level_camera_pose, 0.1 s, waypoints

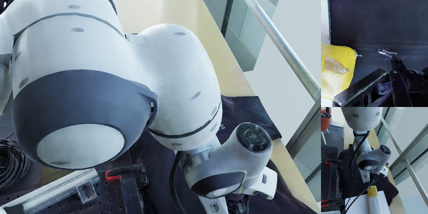R 177 825 292, 0 100 0, -41 0 91, 6. Camera 867, 0 80 60, 100 0 0
R544706323500600500459500591006

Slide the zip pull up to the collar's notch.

R542706328500600500461500592000
